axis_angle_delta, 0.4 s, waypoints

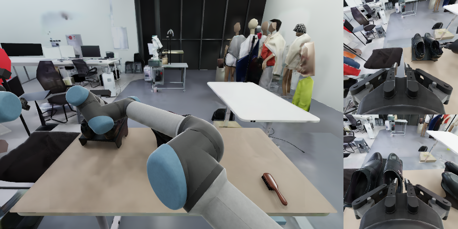R 655 315 196, 75 -11 -65, -10 -99 5, 22. L 471 596 326, 72 6 -69, -3 -99 -12, 22. Camera -120 2 583, 90 0 -45, 0 -100 0

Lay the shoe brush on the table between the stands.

right position: -0.3 0.0 0.7; rotation: 1.00 0.04 -0.08 0.4; gripper: 2.2
left position: -0.1 0.0 0.0; rotation: -0.22 0.76 -0.62 0.6; gripper: 2.2
